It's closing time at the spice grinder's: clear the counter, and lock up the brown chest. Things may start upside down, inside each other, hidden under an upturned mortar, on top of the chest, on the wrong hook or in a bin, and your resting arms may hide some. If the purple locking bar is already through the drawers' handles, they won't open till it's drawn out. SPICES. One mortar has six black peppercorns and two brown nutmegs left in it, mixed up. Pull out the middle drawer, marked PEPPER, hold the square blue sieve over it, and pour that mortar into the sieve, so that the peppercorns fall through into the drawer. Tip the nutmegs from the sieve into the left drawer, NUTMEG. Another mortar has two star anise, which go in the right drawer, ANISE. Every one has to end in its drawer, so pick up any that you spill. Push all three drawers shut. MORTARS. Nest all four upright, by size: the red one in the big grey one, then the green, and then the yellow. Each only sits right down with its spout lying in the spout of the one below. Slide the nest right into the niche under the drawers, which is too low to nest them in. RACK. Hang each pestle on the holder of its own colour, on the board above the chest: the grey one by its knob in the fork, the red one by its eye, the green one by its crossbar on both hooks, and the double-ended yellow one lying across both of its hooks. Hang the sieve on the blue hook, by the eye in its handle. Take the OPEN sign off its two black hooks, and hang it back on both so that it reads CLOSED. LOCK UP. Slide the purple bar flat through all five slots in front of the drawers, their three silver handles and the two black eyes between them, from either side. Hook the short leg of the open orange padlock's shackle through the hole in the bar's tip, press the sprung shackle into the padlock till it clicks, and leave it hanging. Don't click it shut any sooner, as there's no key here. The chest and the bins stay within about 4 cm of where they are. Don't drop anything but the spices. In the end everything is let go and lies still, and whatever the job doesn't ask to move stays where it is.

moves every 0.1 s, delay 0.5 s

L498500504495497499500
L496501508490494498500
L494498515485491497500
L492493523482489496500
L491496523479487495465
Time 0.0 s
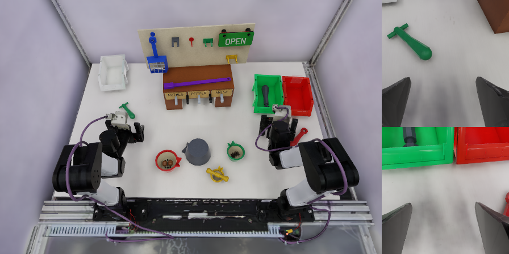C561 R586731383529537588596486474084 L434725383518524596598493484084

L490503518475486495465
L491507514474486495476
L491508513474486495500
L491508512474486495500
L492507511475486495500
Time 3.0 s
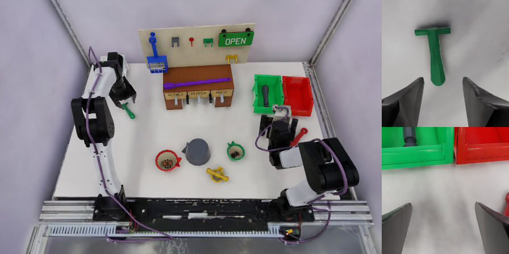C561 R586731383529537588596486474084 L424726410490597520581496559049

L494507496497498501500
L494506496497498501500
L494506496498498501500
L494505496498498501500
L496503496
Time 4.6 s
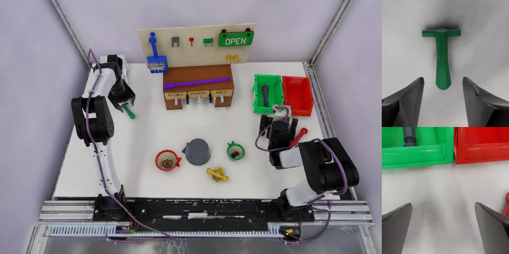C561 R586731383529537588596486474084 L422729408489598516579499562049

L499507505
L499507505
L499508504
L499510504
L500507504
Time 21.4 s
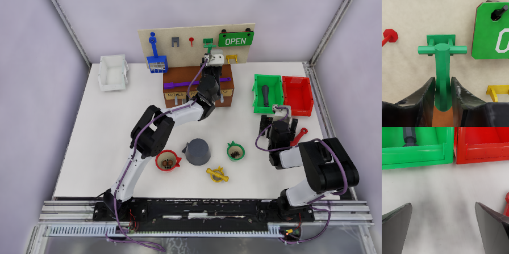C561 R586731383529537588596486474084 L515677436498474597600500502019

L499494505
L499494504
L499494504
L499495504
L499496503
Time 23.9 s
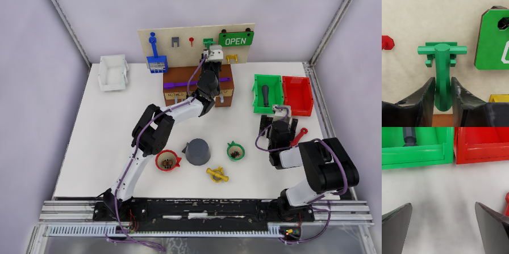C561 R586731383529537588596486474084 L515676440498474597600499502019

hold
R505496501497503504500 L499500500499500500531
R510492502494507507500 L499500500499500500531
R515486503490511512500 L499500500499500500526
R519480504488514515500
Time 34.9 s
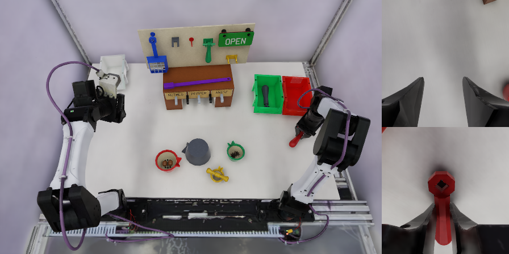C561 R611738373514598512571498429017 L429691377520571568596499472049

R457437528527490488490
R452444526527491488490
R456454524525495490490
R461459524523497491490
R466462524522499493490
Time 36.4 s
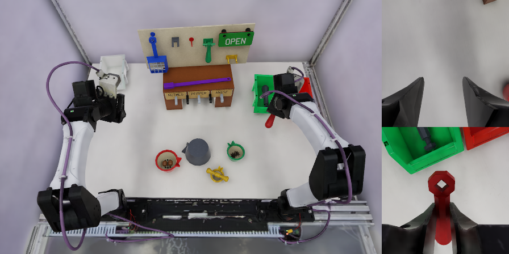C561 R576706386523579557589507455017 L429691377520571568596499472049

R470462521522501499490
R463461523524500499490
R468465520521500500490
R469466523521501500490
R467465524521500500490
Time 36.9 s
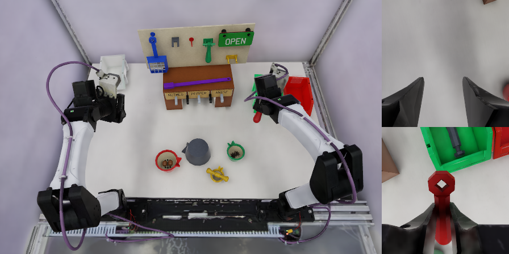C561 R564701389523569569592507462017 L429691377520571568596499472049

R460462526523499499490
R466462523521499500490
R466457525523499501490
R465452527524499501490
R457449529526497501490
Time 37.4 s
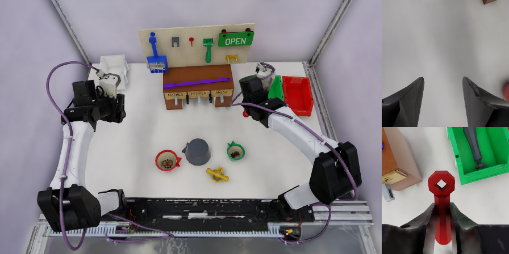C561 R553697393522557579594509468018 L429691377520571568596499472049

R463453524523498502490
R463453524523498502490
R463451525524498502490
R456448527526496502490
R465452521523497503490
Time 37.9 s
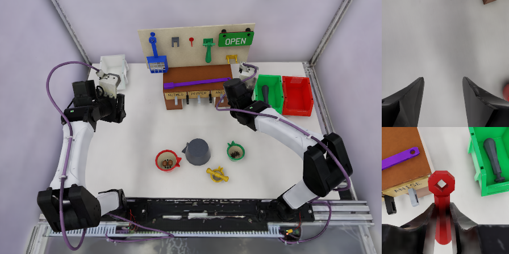C561 R540695398520544588597507475017 L429691377520571568596499472049

R465451521523497503490
R464448523525497503490
R459447525526496503490
R454449526527494503490
R455448526528493503490
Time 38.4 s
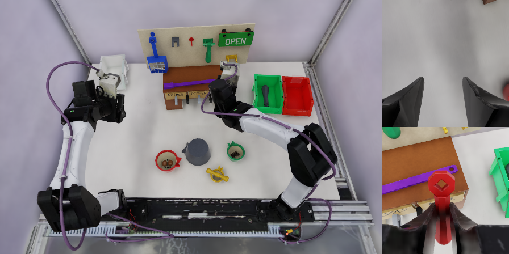C561 R526692405514529595599504484017 L429691377520571568596499472049

R464447521525494504490
R467446518525493505490
R467448518524492506490
R467451517524492505490
R468453516523492504490
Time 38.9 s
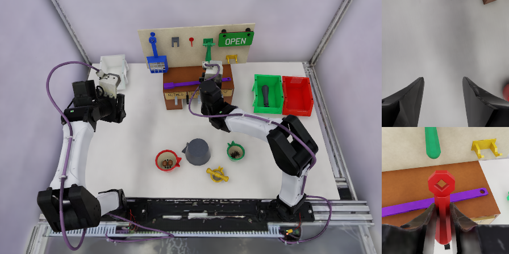C561 R514689414509511599600500491017 L429691377520571568596499472049

R476456509519493505490
R478455506518493505490
R481455505517493505490
R481456506517494505490
R485461506515494506490
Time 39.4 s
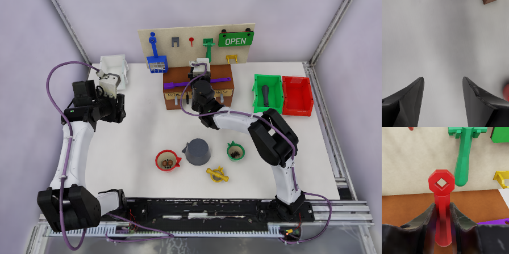C561 R504685423503493600600497496017 L429691377520571568596499472049

R489466506512496506490
R492467506510496506490
R495465508510497507490
R496466508509497507490
R495469506509497506490
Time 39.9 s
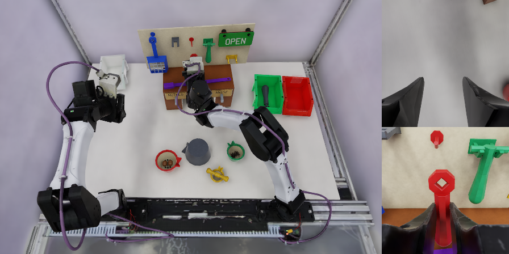C561 R499682427499484599600495501018 L429691377520571568596499472049

R497471504508497506490
R498472503507497506490
R498471502507498506490
R498471501508498506490
R498471501507498506490
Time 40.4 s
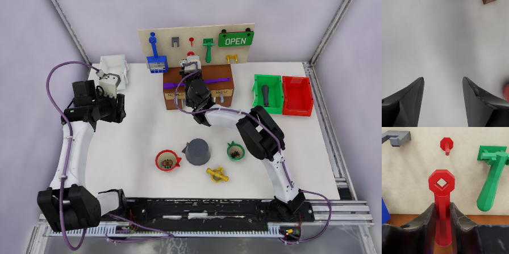C561 R496681429496480598600496503018 L429691377520571568596499472049

R498475500507498505490
R499481500505498504490
R500487499504499503490
R501492499
R501495499
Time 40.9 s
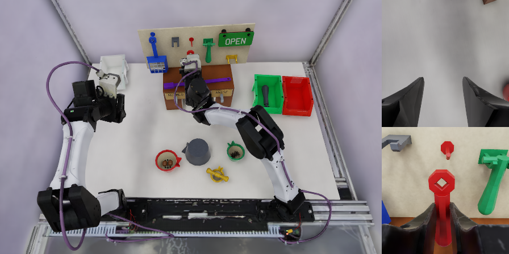C561 R495680430496479598600497504018 L429691377520571568596499472049

R501497499
R500498499
hold
hold
R502498502501500500490
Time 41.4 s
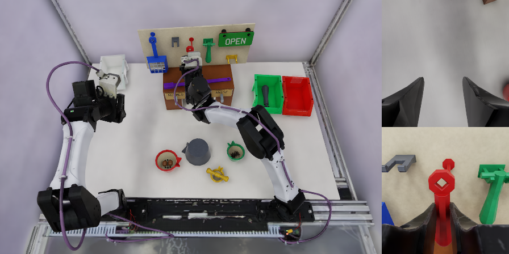C561 R495675430495474596600500505018 L429691377520571568596499472049

R504498504503501500490
R506497506505501501490
R506498505505501501490
R503503504503501500490
R500508503
R498510502
R498510502
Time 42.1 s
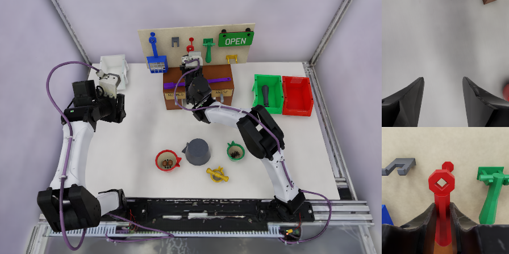C561 R495674430495473596600501505018 L429691377520571568596499472049

R498510502499500497490
R498510502499500497490
R498507502
R499503501
hold
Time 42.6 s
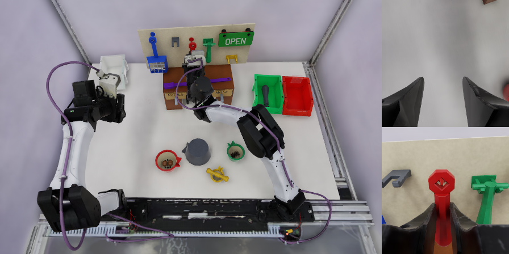C561 R497671431497467594600504504018 L429691377520571568596499472049

hold
R501498500
hold
hold
hold
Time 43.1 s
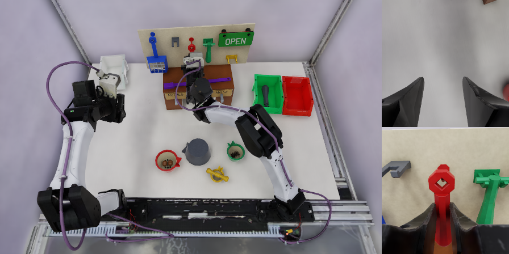C561 R496674432496468595600501504018 L429691377520571568596499472049

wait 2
R500499501
R500499502
R500499503
R500500504
R499503503
R498505502
R498506501
R498506501
R498506502
R498506502
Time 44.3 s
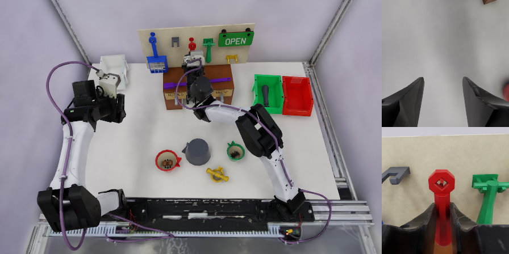C561 R497672433497467594600502504018 L429691377520571568596499472049

R498506501
R498506501
R498506501
R498506501
R498505501
R498506501
R498505501
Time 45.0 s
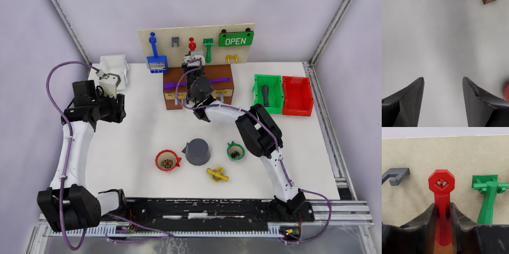C561 R497672433497466594600502504018 L429691377520571568596499472049

R499506497
R499506494
R499507491
R500507490
R502507493
R502506496
R502503498
R502502500
R502502500
R501502499
R500500498
R500499497
R500498497
R500498497
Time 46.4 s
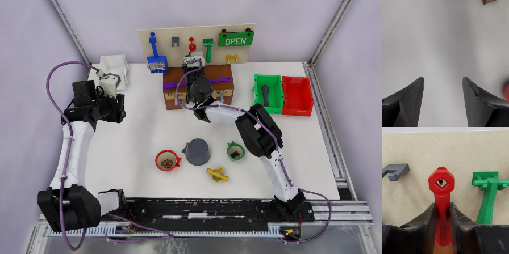C561 R497674433497468595600501504018 L429691377520571568596499472049

R501498498
R501498498
R501498498
R501498498
R502498498
R502498499
R502498499
R502499500
R501499501
R501498502
R500498502
R500499502
R499499502
R499498502
R499498501
R499498501
R499498501
R499498501
R499498501
R499498501
R499498501
R499498501
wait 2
R499503501
R499503501
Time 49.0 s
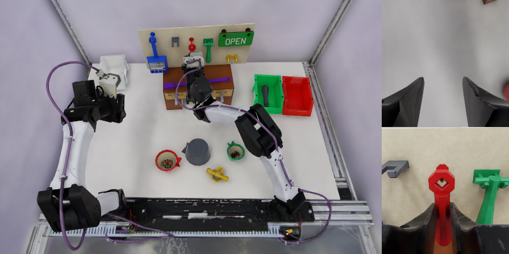C561 R497674433496468595600500504018 L429691377520571568596499472049

R500505503
R499507505
R499508507
R500509509
R500508508
R500506509
R500506509
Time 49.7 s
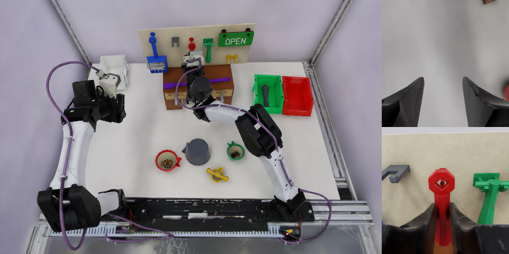C561 R497673433497468595600501504018 L429691377520571568596499472049

R499506510
R500506508
R500505505
R500505503
R499504501
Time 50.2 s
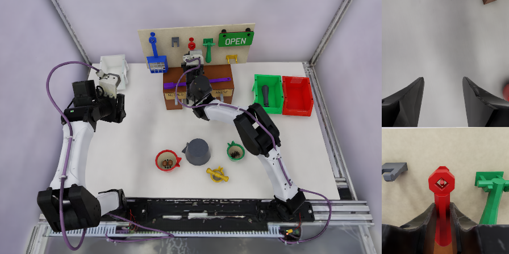C561 R496675435497468595600501504018 L429691377520571568596499472049

R500504501
R500504501
R500504501
R500503501
hold
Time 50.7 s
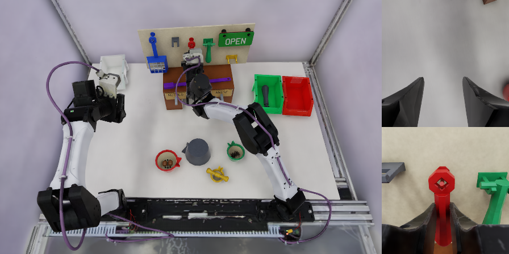C561 R496675438496468595600500504018 L429691377520571568596499472049

hold
hold
hold
R500500500500500500531
R500500500500500500531
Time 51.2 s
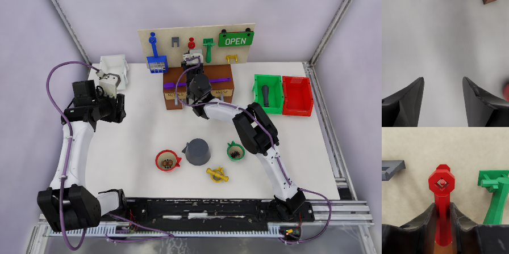C561 R496676438496468595600501504018 L429691377520571568596499472049

R500500500500500500527
hold
hold
hold
hold
R501498494
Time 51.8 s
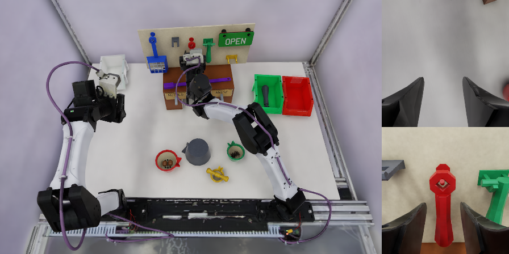C561 R496676438496468595600501504047 L429691377520571568596499472049

R501497488
R501498483
R503499480
R504495476
R504485471502501502500
R507476469500500504500
R510470469497500505500
R520470470491499507500
R528476472486499507500
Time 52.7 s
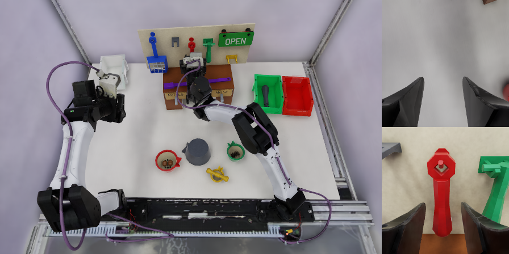C561 R497681437496470595600499504048 L429691377520571568596499472049

R537489474481499505479
R545500479479499503479
R540510484481500501484
R542519488480499500500
R540523488480498499500
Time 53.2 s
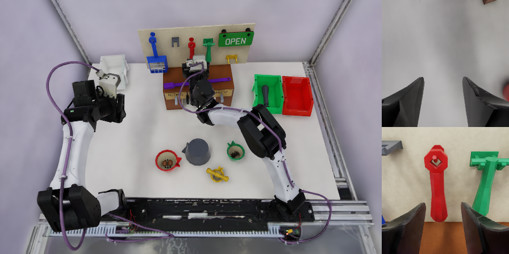C561 R499679430494476597600501506048 L429691377520571568596499472049

R544525486479498499500
R547521485480498499500
R549518485481499500500
R547520485482498500500
R544524485481498499500
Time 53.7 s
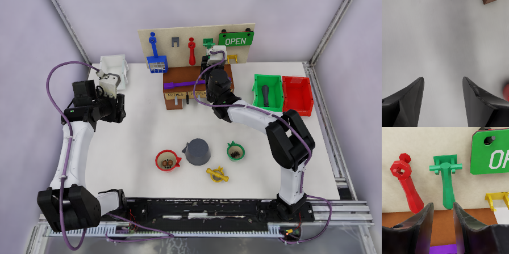C561 R514674425495494600600508506027 L429691377520571568596499472049

R543528485481498498500
R543529485481498498500
R529521485486498499500
R529519486487498499500
R530518486487498499500
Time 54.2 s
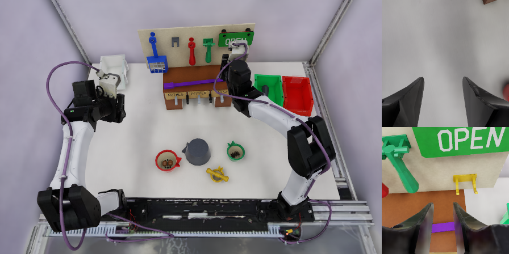C561 R532679424494515599600509504027 L429691377520571568596499472049

R536519487486499499500
R529511489490500499500
R529510490490500498500
R527510492490499498500
R532513493488499498500
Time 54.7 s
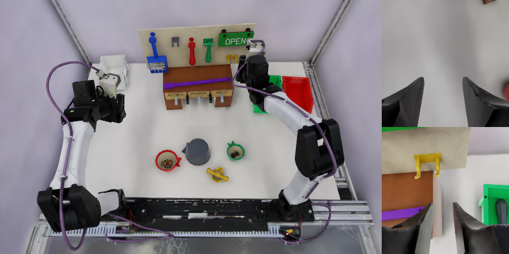C561 R547688423494534594600508503027 L429691377520571568596499472049

R527509496491499497500
R528519496489500496500
R525529496486499495500
R528536496483498495500
R530540495481499495500
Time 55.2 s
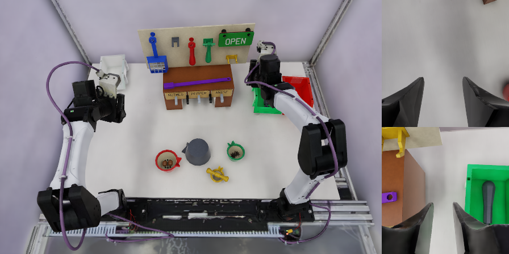C561 R558695420495548588600509501027 L429691377520571568596499472049

R532541494480500495500
R521532493484500495500
R514531492485499495500
R512531492486499495500
R512531494486500495500
